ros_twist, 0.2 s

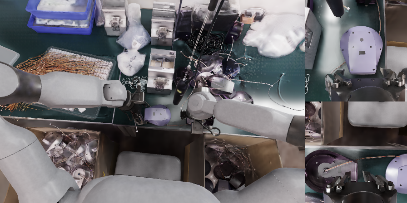R 375 -176 24, 12 0 -99, -6 100 -1, 29. L 374 30 15, 3 -37 -93, -99 -11 1, 87. Camera 131 -29 890, 34 3 -94, 10 -99 0

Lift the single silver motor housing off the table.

right_twist: {linear: {x: 0.000, y: 0.000, z: 0.000}, angular: {x: -0.01, y: 0.00, z: -0.03}}
right_gripper: {position: 0.000}
left_twist: {linear: {x: 0.000, y: 0.000, z: 0.000}, angular: {x: 0.00, y: 0.00, z: 0.00}}
left_gripper: {position: 0.088}
